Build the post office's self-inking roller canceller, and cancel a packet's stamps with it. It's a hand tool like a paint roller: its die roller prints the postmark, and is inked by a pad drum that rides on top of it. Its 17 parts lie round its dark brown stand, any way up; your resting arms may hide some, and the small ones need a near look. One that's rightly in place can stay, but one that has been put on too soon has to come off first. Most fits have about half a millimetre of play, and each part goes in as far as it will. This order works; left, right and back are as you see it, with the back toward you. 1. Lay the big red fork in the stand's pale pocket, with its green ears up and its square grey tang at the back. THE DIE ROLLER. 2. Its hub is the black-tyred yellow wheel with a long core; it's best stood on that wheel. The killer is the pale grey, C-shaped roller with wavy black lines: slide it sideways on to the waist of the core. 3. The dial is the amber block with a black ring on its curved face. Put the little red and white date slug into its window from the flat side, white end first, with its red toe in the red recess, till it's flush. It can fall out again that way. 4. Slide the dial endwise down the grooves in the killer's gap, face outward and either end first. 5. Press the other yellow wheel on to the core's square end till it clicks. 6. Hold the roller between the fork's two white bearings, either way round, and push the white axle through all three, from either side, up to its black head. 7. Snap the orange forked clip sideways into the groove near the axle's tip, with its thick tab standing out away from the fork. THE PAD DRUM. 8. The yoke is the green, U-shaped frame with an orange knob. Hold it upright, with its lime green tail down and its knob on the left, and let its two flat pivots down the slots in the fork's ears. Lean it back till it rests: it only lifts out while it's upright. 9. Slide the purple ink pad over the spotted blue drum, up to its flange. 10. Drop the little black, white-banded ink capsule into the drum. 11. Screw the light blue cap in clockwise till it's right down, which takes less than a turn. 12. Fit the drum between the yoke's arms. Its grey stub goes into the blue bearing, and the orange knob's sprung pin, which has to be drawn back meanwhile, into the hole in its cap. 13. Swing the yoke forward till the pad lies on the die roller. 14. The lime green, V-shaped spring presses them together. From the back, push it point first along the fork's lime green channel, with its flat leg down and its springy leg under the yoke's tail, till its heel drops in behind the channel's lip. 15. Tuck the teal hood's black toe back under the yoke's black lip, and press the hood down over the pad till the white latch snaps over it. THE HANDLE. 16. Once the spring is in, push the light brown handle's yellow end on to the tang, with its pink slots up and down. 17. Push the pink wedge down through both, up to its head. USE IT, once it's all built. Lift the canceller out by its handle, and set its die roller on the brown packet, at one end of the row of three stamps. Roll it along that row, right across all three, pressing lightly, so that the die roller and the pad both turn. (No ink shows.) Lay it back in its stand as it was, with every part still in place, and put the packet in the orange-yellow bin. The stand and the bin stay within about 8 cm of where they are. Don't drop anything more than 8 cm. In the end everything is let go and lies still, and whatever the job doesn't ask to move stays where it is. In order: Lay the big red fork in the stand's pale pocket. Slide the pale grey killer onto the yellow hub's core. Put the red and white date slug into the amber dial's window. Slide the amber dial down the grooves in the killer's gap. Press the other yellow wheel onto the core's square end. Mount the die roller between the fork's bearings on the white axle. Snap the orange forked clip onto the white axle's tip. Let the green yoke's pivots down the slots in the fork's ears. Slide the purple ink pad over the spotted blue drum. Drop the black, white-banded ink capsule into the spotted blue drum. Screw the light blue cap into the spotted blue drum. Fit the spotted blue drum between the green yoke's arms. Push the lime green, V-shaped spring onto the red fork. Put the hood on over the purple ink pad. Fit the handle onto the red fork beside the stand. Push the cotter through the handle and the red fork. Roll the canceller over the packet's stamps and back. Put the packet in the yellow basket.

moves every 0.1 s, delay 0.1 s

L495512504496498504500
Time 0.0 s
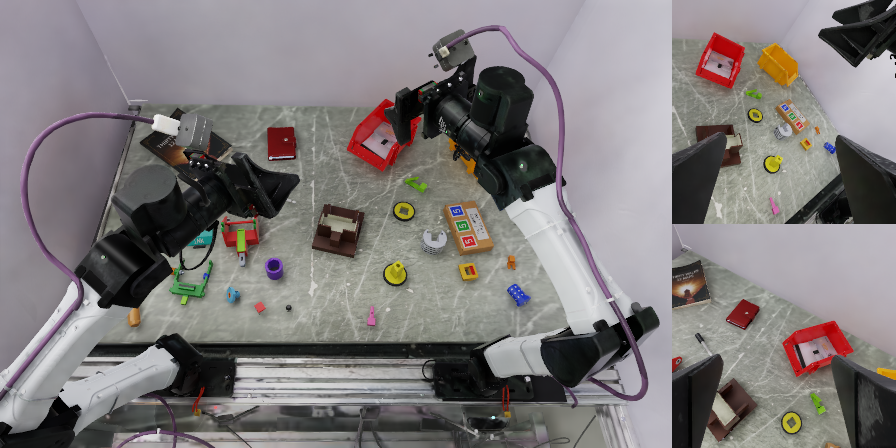C559 R535635395451516586585488551091 L482638356561504579569450448091

L489524507491496508500
L484537511486493511500
L481544513484492514500
L485535509487494512500
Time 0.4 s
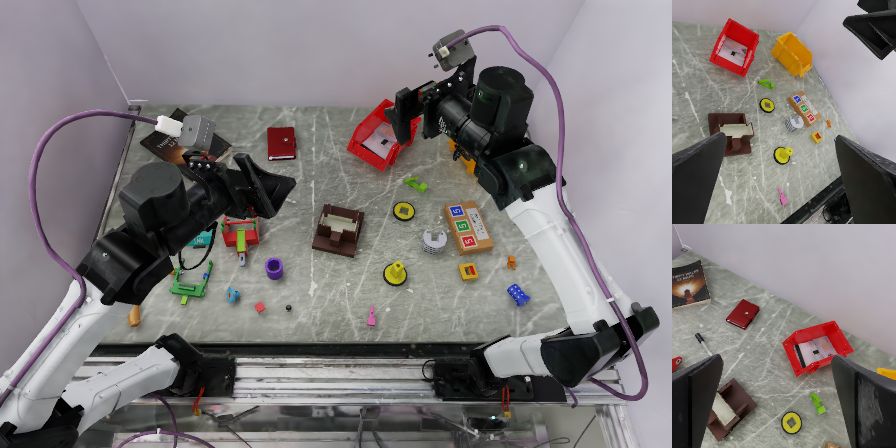C559 R535635395451516586585488551091 L479647359556517581576451458091

L484534508488494512500
L482533508488494512500
L482526508491495510500
L481529509490494512500
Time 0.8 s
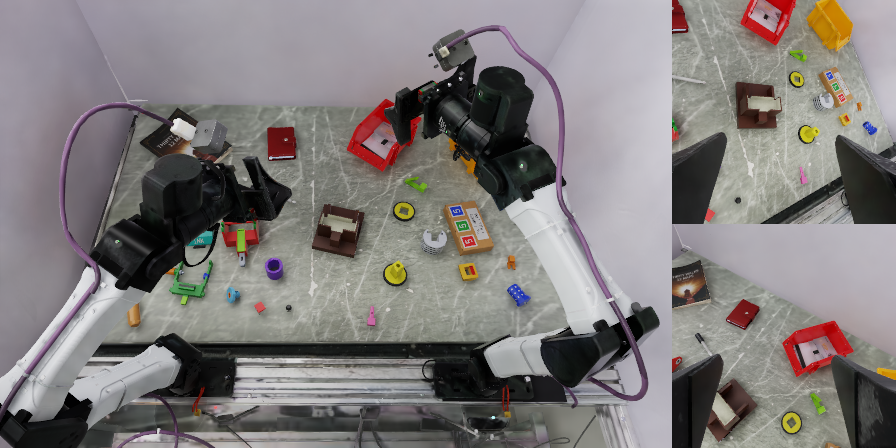C559 R535635395451516586585488551091 L475659362548535580584454470091

L481532510488494513500
L485528508490495511500
L482531509489494512500
L480531509490494512500
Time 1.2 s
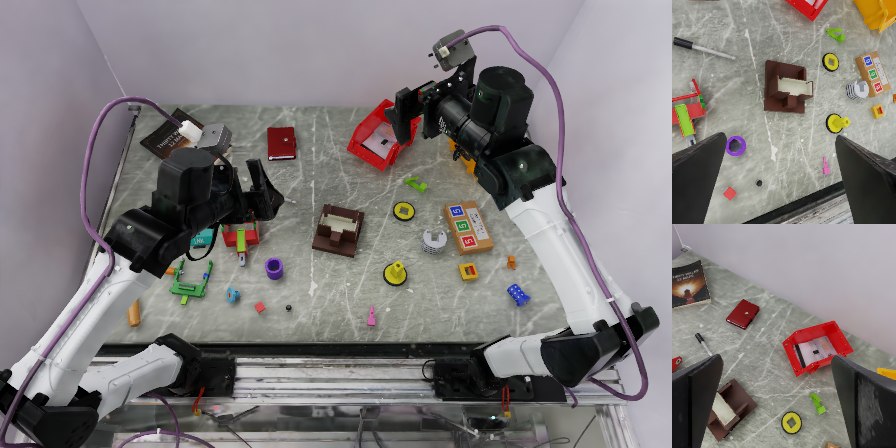C559 R535635395451516586585488551091 L471669365539550577590461480091

L481527509491494511500
L480533511489494512500
L480538510488494513500
L481535509489495512500
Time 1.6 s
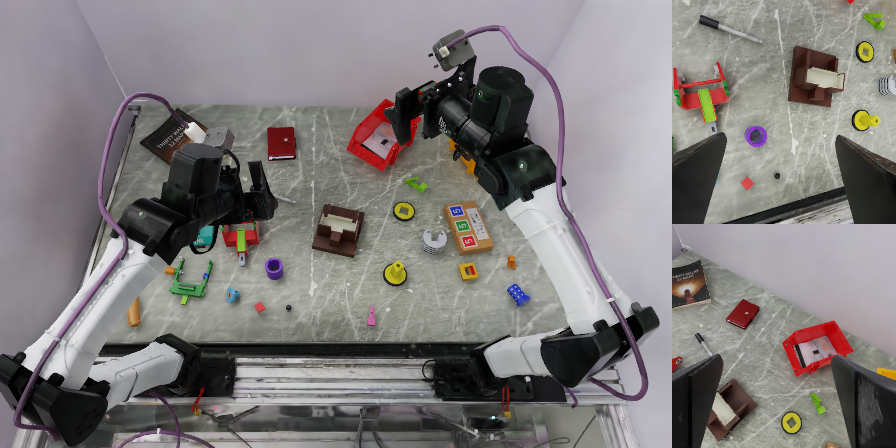C559 R535635395451516586585488551091 L467678368529562573594468489091

L481538509488494513500
L480540510488494513500
L480537510489494513500
L479540510488494513500
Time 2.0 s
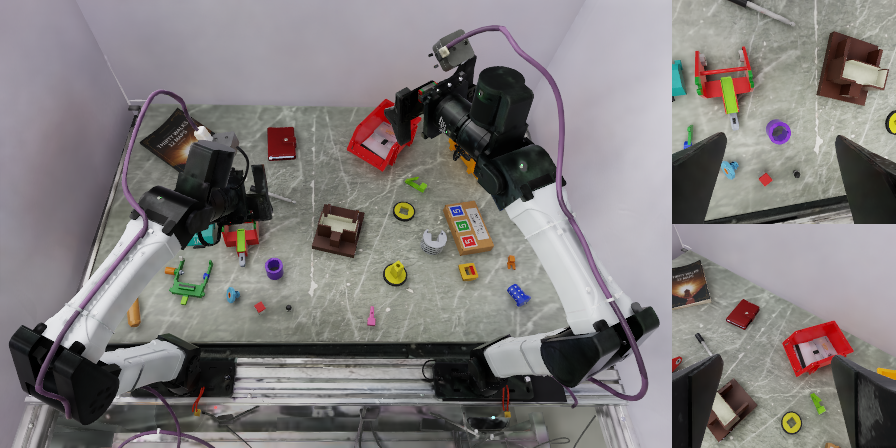C559 R535635395451516586585488551091 L462690371518573566598478498091

L478540510488494513500
L479540510489494513500
L479543511489494513500
L480542511490495512500
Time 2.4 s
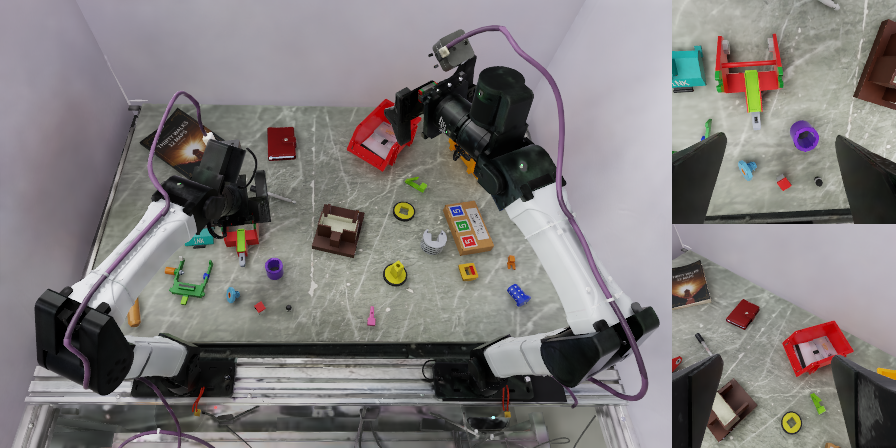C559 R535635395451516586585488551091 L458703374505583556599490506091

L484530511494496509500
L486525512497497507500
L489520512499498505500
L491515511501498504500
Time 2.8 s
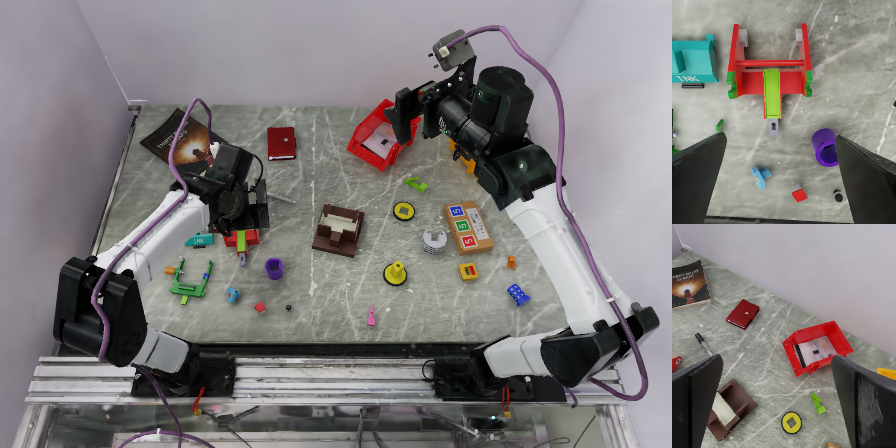C559 R535635395451516586585488551091 L455712376497587549599497510091

L493516511501499503500
L494513510501499503500
L495512510
L495509508
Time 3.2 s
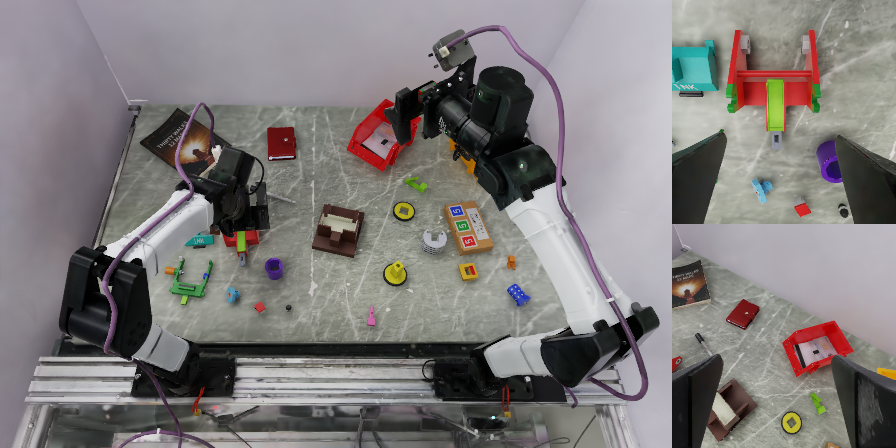C559 R535635395451516586585488551091 L454717378496587549599499511091

L494508507
L494507507
L494508507
L495510506
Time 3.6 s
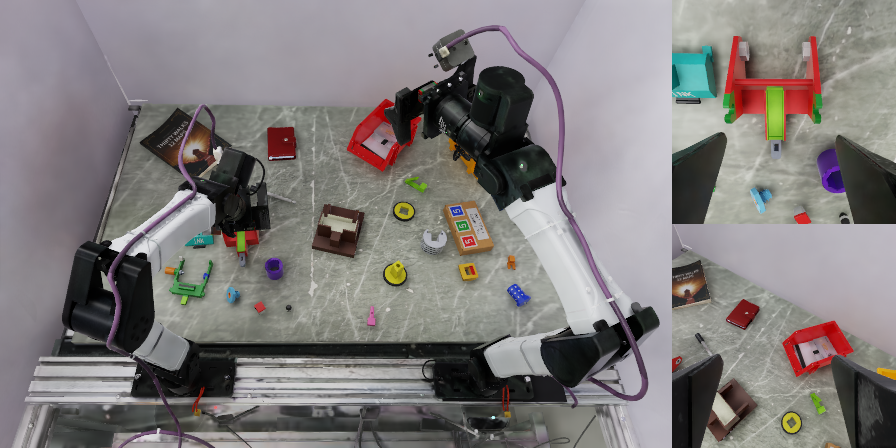C559 R535635395451516586585488551091 L454719379496587549599499511091

L495510506
L495507506
L495504505
L495502504
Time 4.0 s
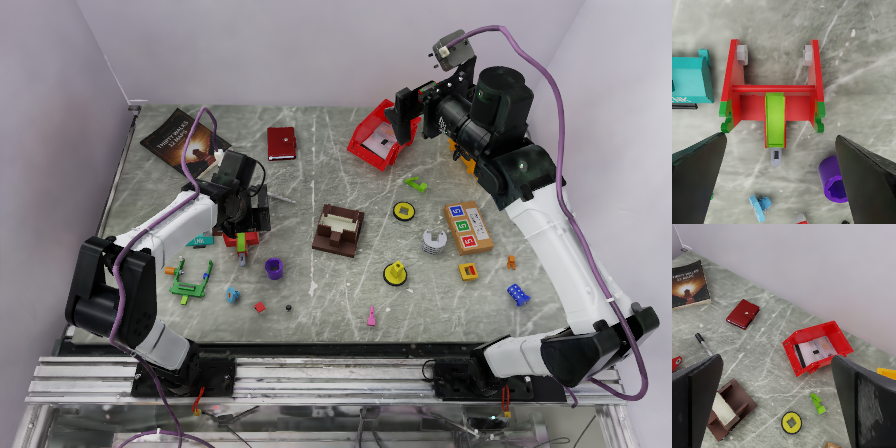C559 R535635395451516586585488551091 L454721380495587549599499511091

L495501503
L495501502
L495501502
L496501502
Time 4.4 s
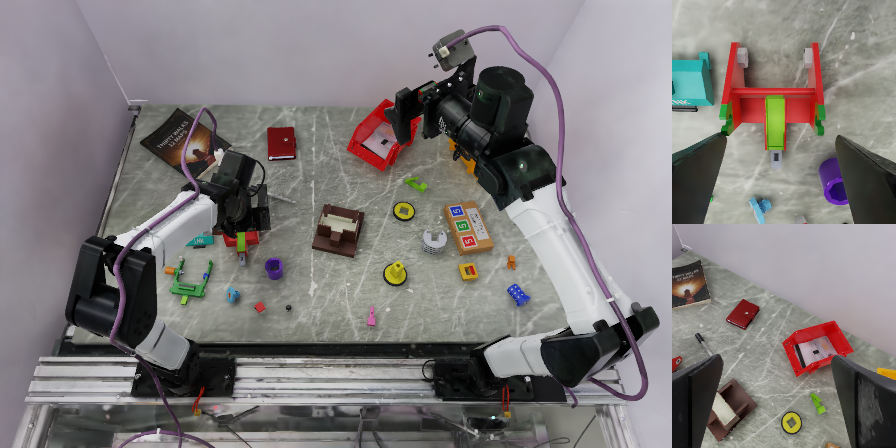C559 R535635395451516586585488551091 L453722380495587549599499511091

L497501501
L498501501
hold
hold
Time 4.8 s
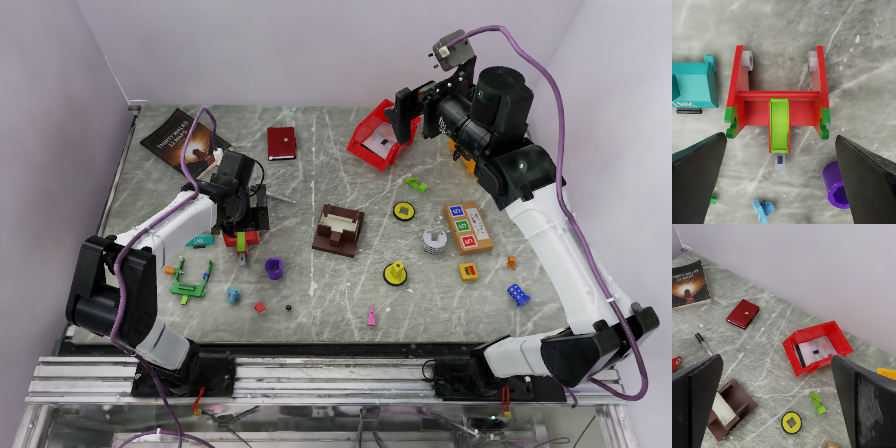C559 R535635395451516586585488551091 L452722380494587550599501511091

hold
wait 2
L500506502
L499512504
L499512504
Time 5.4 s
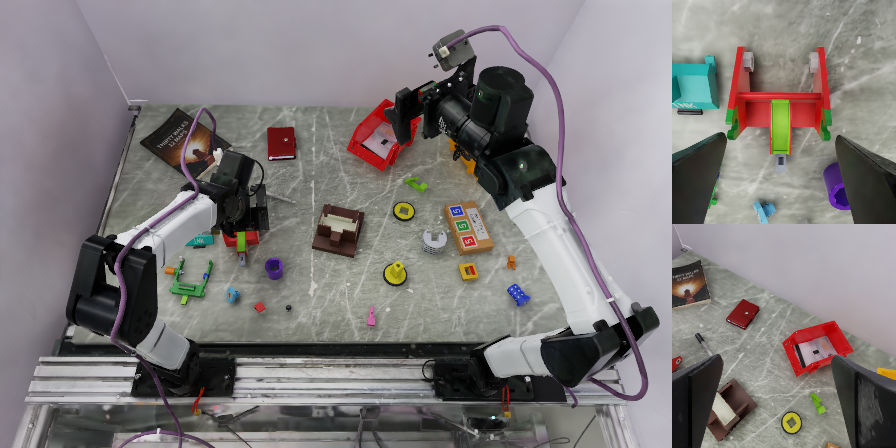C559 R535635395451516586585488551091 L452723381494587549599501511091

L500512505
L501508506
L501507507
L501506505
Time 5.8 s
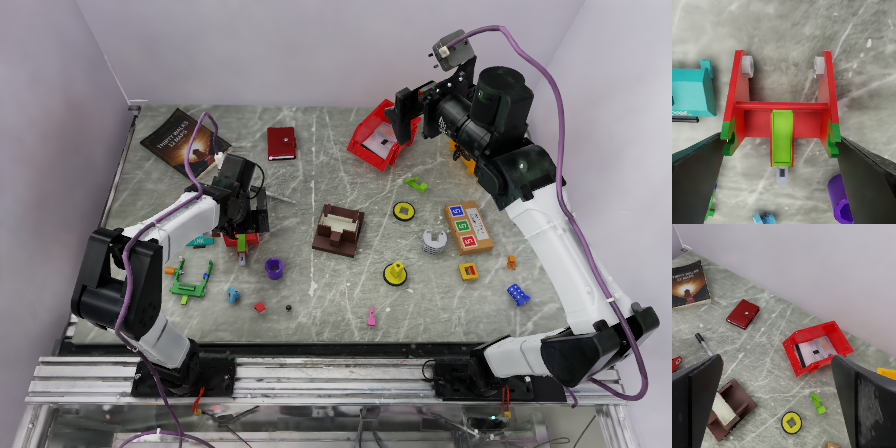C559 R535635395451516586585488551091 L452727382493587549599501511091

L501506504
L502506504
L501507504
L501506504
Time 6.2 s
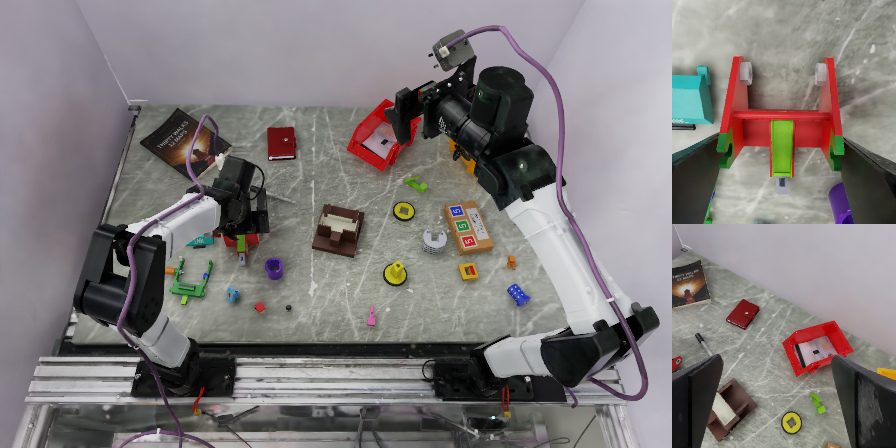C559 R535635395451516586585488551091 L451729383493587549599502511091

L501503503
L502500502
L503499501
L502499501
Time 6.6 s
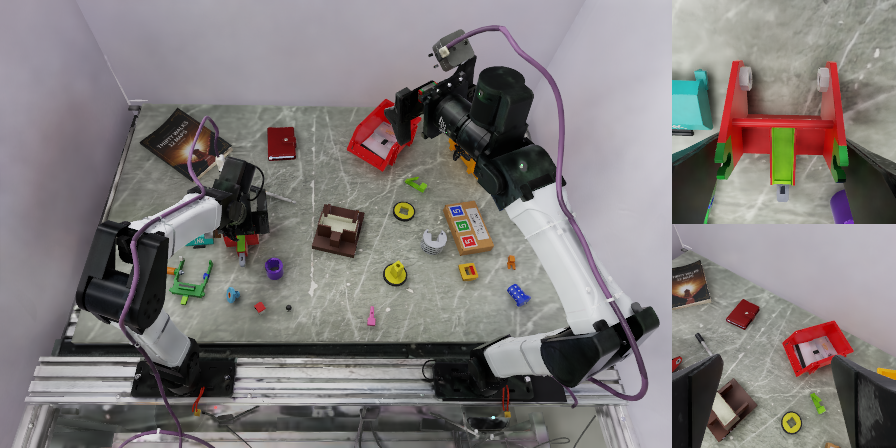C559 R535635395451516586585488551091 L451730383493587549599502512091

L502499500
L502500500
L502500500
L502500500
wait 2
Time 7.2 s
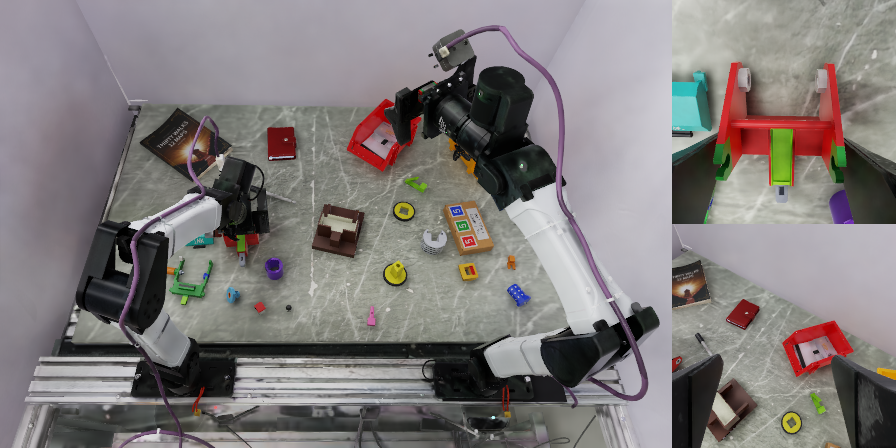C559 R535635395451516586585488551091 L452730383493587550599501511091

hold
L501500500500501500460
L500500500500501500460
L500500500500500500460
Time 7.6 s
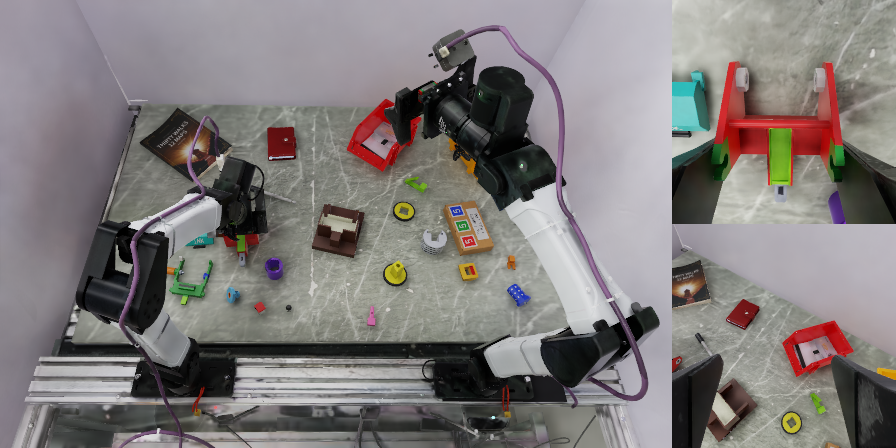C559 R535635395451516586585488551091 L452730383494587549599501511078

L500500500500500500460
L500500500500500500460
L500499500500500500460
R507511498496501499500 L500490500
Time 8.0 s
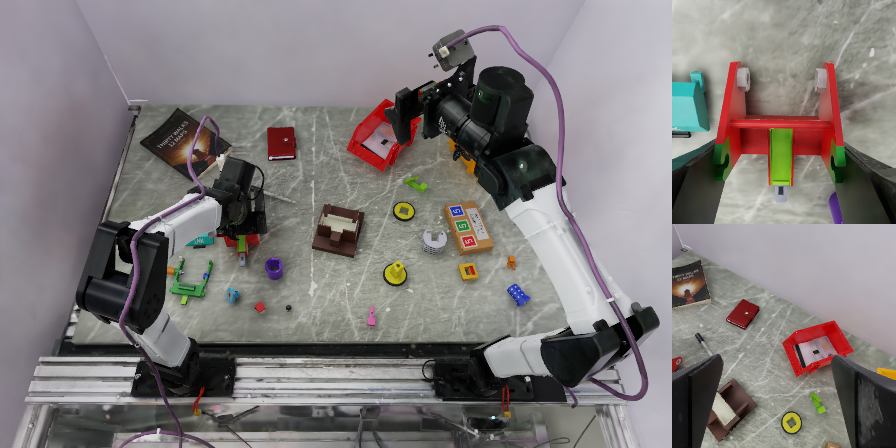C559 R535635395451516585585488551091 L452730383494587549599501510078

R515522495493503498500 L500480500
R522534492489504497500 L505470500
R529538488487505496500 L510461501500502500490
R529532486488505497500 L515455503502502499490
R527529484489504498500 L526453504503504499490
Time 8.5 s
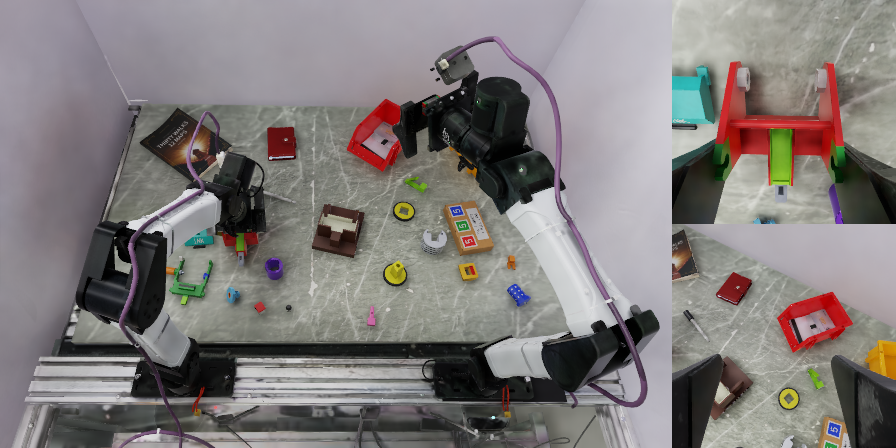C559 R543647394457530585587490547091 L452726383494588547599502510078

R524530484489504498500 L535454502503506499490
R524533485488503498500 L542455502502506499490
R518525488490502499500 L532464501502503499490
R518525488490502499500 L531471501501502500490
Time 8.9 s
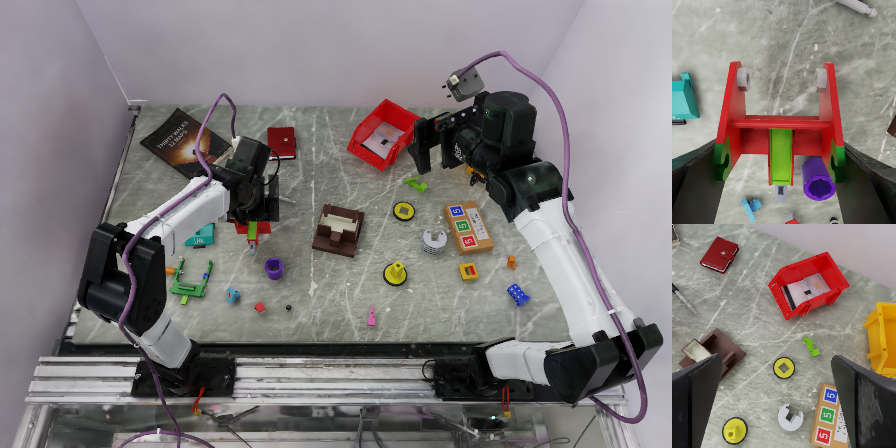C559 R551658391462541583590493544091 L464714385500586550600499501078

R519525487490502499500 L532479500499502502490
R522530486489503498500 L539478501499504502490
R519524487491503498500 L535479502500503502490
R518524487491502498500 L535478501501503501490
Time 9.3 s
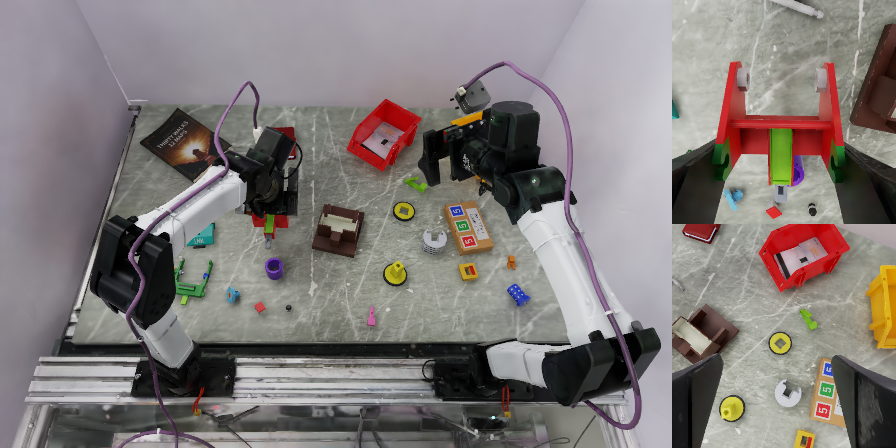C559 R557667388467551580591496540091 L475710385503587549600500494078

R518525487491502498500 L535479501501503502490
R522529486490502497500 L540479503501504502490
R519525488492502497500 L535482502501503501490
R518525487491501497500 L535484501501503501490
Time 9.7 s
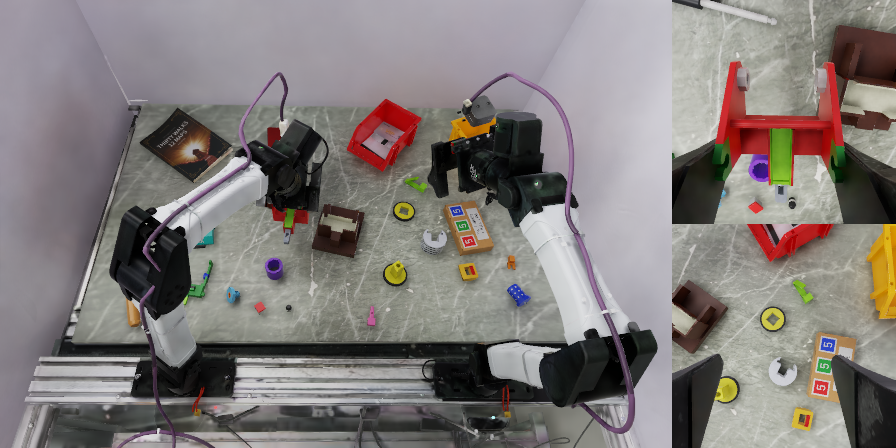C559 R564676386472559575593498536091 L487706386507587549599500487078

R519526487491501497500 L536486501501503502490
R523530486490502497500 L543485503501504501490
R518525488492501497500 L536487501502504501490
R517527488491501497500 L531492499501503501490
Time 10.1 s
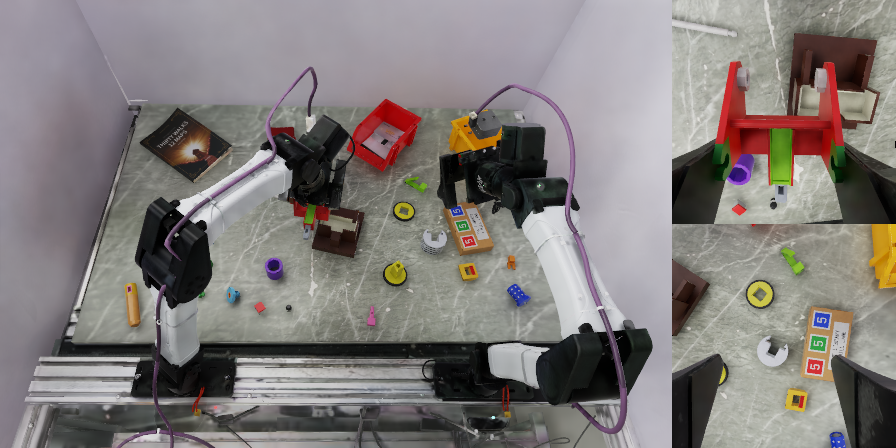C559 R571685383477568570595499532091 L499705387510587548598500480078

R518527488490501497500 L526494499501502501490
R521531488489502497500 L528495502501502501490
R517526490490501498500 L523494501
R513525491491500498500 L517498499
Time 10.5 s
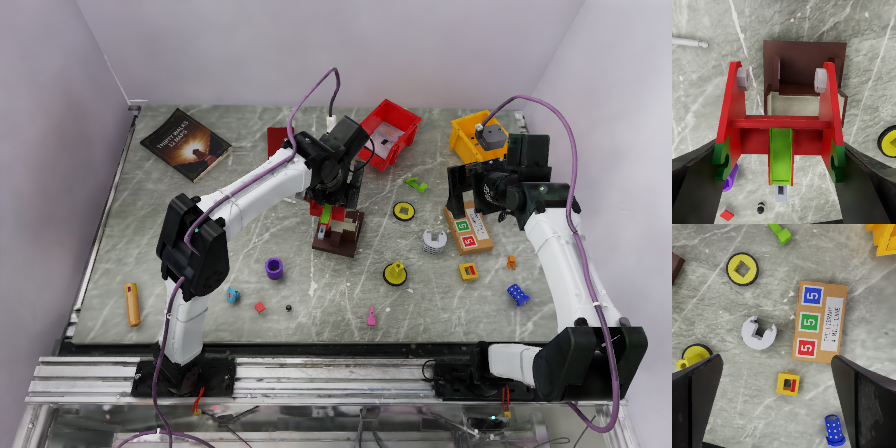C559 R577692380482574565596499528091 L506706388511588547597501476078

R510522492492499498500 L512500498502500501490
R510521492492500498500 L510500500
R509520493493500499500 L511501500
R506515494494499499500 L511499501503499499490
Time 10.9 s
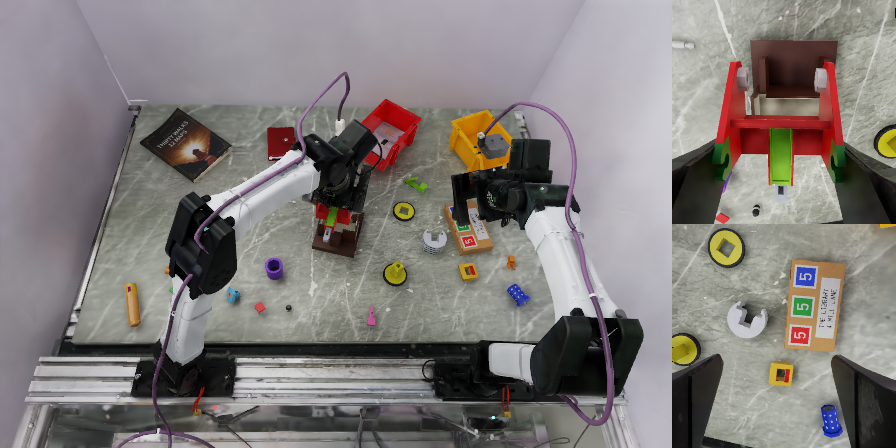C559 R580697378484578561596499527091 L508708387511588546597501475078

R506513494495499499500 L509501502503499499490
R505510495496499499500 L507502502503499499490
R505511495495500499500 L506505501503499500490
R506512495495500499500 L505508499
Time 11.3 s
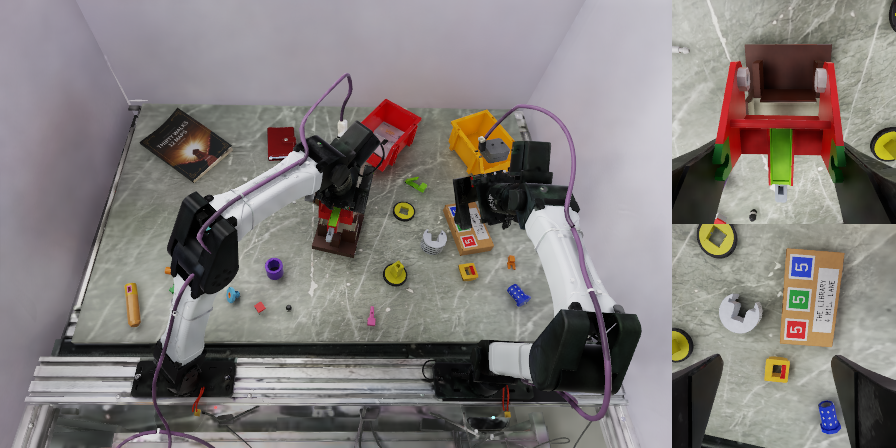C559 R582700378485580559596499527091 L509709388512588547597501475078

R506513495495500499500 L504508499
R506513494495500499500 L505506499
R504510495496500500500 L505503500
R503507496497499500500 L505501500
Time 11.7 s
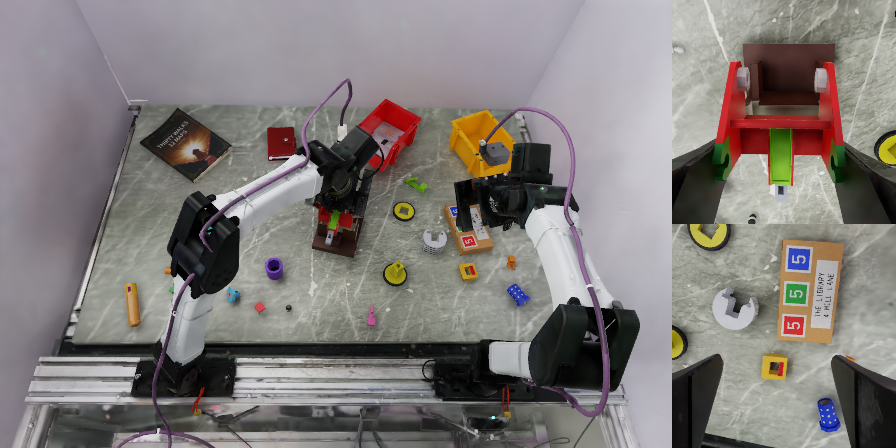C559 R583702377485581556597499526091 L509712387511588546597501475078

R502505497 L505499500
R501504497 L504499499
R500504497 L504499498
R499504497 L504499498
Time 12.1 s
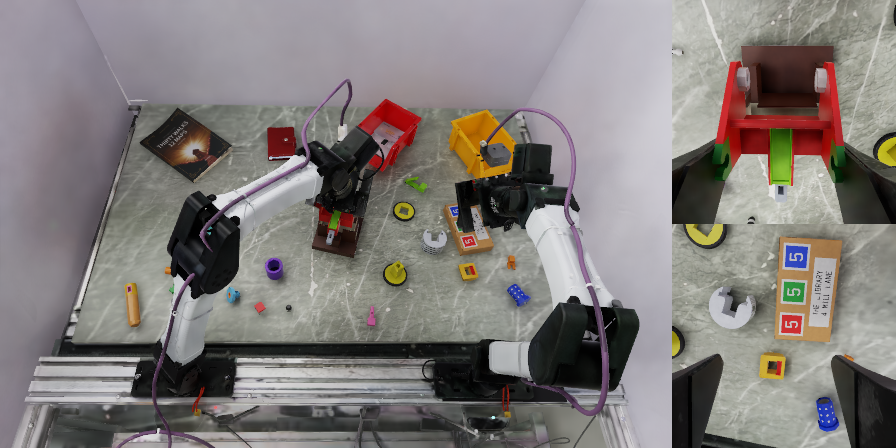C559 R584703377486581556597499526091 L509712388512588547597501475078

R499504497 L503499498
R499503497 L502500499
R499502497
R500501498 L499500502
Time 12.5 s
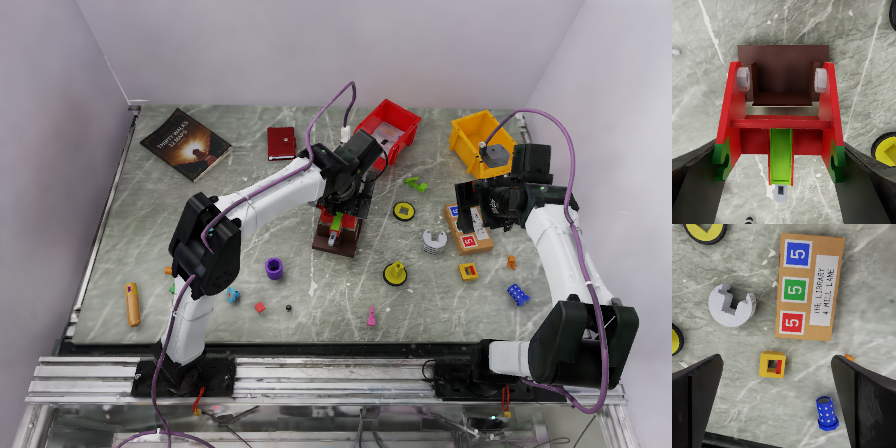C559 R584703376485582555596499527091 L510712387511587548597502475078

hold
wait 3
L500505500
L500509501
L500508501
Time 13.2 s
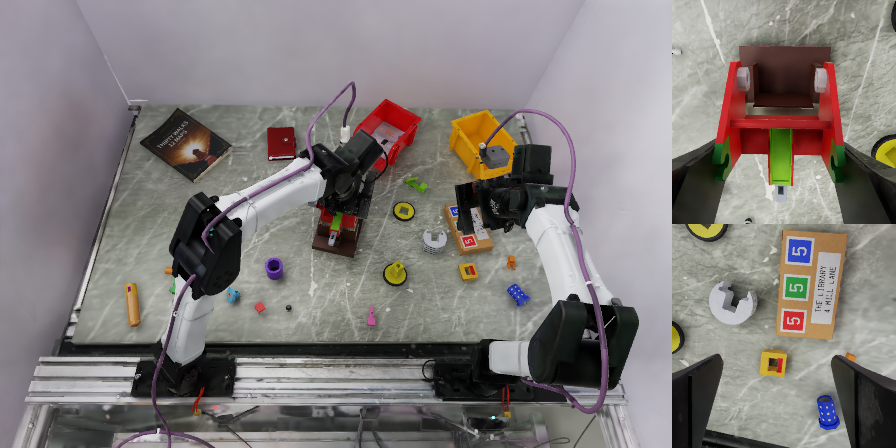C559 R584704376485583554596500527091 L510712387511587549597502475078

L500510500
L501509501
L501509501
L501510501
